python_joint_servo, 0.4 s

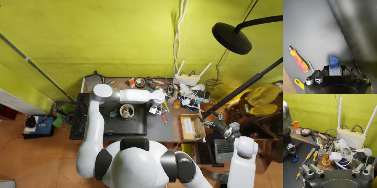R joints -131 49 110 123 51 -36 -56, 301 -435 277, 75 33 -58, 41 -91 2, 90. L joints -27 -88 80 -84 13 -29 65, 393 -127 42, 1 0 -100, 40 91 0, 27. Camera 8 -16 1235, 41 -1 -91, 1 -100 1
right.servo_j([-2.280, 0.862, 1.918, 2.146, 0.883, -0.620, -0.976])
right.gripper.move(0.090)
left.servo_j([-0.474, -1.536, 1.393, -1.459, 0.232, -0.501, 1.136])
left.gripper.move(0.027)

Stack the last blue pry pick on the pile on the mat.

left.servo_j([-0.407, -1.523, 1.370, -1.462, 0.289, -0.497, 1.153])
left.gripper.move(0.025)
